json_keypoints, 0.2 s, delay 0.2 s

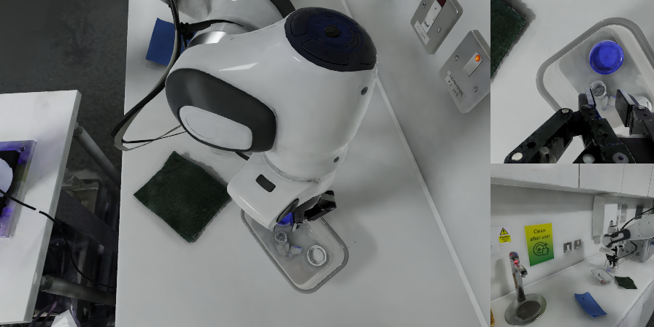R 669 -199 58, -1 -12 -99, 100 -7 -1, 29. Camera 598 -340 555, 3 45 -89, 100 -7 0
{"arm": {"points": [670.2, -185.1, 177.2, 644.0, -197.3, 58.1, 693.1, -200.8, 57.9]}}

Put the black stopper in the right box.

{"arm": {"points": [670.9, -85.2, 210.2, 650.4, -110.4, 93.0, 684.4, -91.9, 89.5]}}
